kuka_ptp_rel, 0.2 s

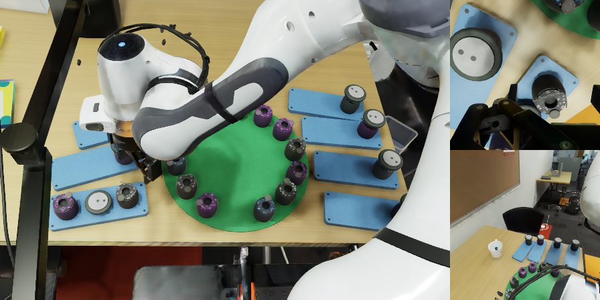R joints -22 65 51 -118 -75 136 -57, 425 313 104, -6 4 -100, -71 -70 2, 81. Camera -12 202 877, 53 -10 -84, -5 -100 9

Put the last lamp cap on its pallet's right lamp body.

PTP_REL {A1 4.00, A2 0.25, A3 -0.94, A4 0.86, A5 -1.02, A6 0.57, A7 11.45}
GRIP(81.8)
